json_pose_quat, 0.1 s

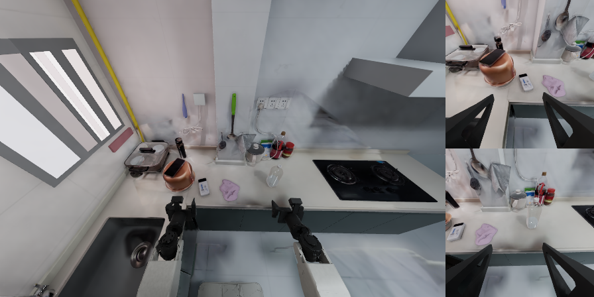R 447 -240 487, 93 1 -36, -1 -100 -3, 89. L 451 255 493, 94 2 -35, 2 -100 -1, 89. Base. Head 0 42. Camera 155 62 1117, 75 0 -67, 0 -100 0
{"right": {"position": [0.447, -0.240, 0.487], "rotation": [0.012, -0.826, 0.012, -0.564], "gripper": 0.089}, "left": {"position": [0.451, 0.255, 0.493], "rotation": [0.009, -0.822, -0.005, -0.569], "gripper": 0.089}, "base": [0.000, 0.000, 0.000], "head": [0.000, 0.735]}

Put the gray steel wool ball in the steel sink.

{"left": {"gripper": 0.090}, "base": [0.010, -0.002, -0.001]}
